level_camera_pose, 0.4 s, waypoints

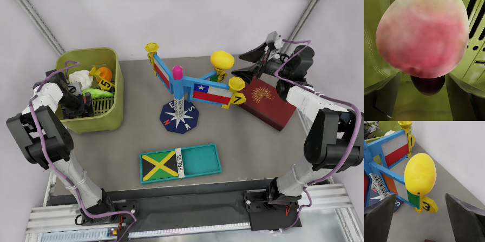R 211 549 518, -91 -1 42, 42 0 91, 83. L -442 766 401, -2 98 19, 96 -3 27, 73. Camera 816, -1 89 45, 100 1 0
R553637380409499542542500591083 L389692350498598519596497527073

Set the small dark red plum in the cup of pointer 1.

R553637380410499543543500590083 L391694350498598519597497525072
